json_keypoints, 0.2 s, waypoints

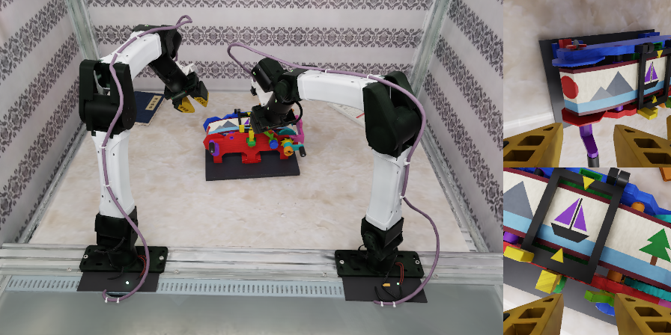R 338 -33 151, 47 23 -85, 44 -90 0, 35. L 386 157 184, 13 -47 -87, -1 -88 48, 33. Camera -534 -14 820, 73 2 -69, 2 -100 0
{"right": {"points": [282.4, -61.0, 253.8, 326.2, -8.5, 151.5, 350.3, -57.5, 151.3]}, "left": {"points": [370.8, 213.5, 288.4, 385.9, 133.3, 196.5, 386.2, 180.0, 171.2]}}

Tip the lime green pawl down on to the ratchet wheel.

{"right": {"points": [283.3, -64.1, 239.9, 324.4, -13.2, 135.7, 348.8, -61.8, 135.8]}, "left": {"points": [370.4, 212.6, 288.5, 386.7, 133.1, 196.1, 386.8, 180.5, 171.0]}}
